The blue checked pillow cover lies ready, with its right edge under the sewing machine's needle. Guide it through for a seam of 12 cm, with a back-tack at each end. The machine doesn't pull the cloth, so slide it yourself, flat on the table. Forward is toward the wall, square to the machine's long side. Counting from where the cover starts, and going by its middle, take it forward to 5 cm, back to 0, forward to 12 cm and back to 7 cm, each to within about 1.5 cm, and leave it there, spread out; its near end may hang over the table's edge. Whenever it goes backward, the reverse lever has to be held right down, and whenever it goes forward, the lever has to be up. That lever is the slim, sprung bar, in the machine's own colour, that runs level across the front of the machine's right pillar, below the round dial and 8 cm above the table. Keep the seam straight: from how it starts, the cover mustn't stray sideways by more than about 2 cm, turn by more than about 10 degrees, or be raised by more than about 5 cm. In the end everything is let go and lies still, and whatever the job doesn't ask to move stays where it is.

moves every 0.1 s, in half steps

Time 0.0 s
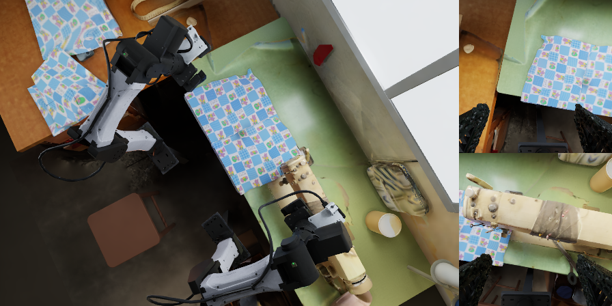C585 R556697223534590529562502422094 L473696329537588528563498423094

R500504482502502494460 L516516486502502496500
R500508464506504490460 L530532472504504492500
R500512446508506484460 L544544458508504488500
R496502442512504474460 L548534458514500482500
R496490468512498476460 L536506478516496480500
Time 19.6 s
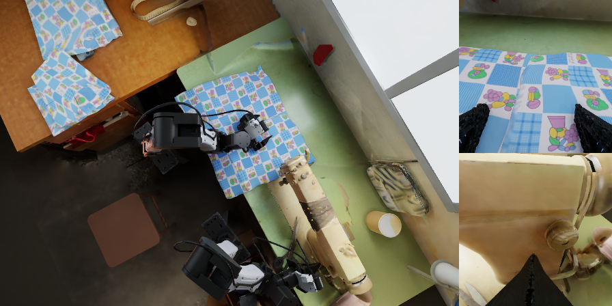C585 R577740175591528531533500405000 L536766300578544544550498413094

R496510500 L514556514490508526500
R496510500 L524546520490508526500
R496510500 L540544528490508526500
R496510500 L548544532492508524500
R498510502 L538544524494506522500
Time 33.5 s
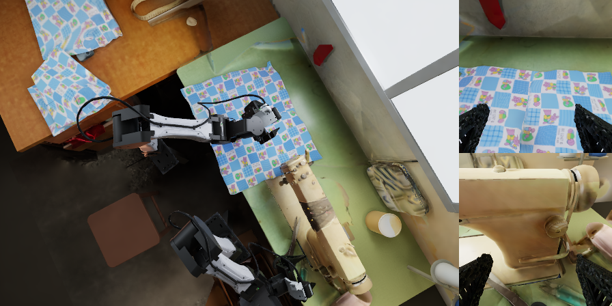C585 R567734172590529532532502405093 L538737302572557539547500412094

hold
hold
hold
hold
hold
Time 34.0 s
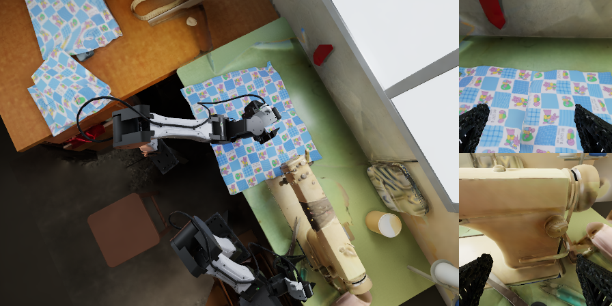C585 R567734172590529532533502405093 L538737302572557539547500412094

hold
hold
hold
hold
hold
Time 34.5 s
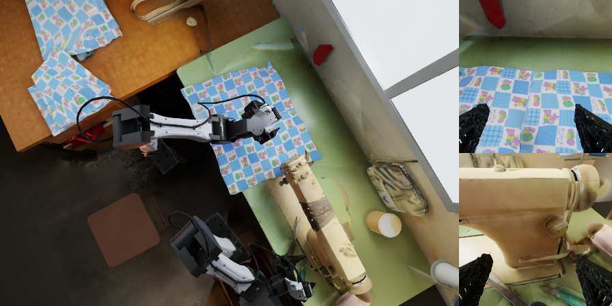C585 R567734172590529532532502405093 L538737302572557539547500412094

done
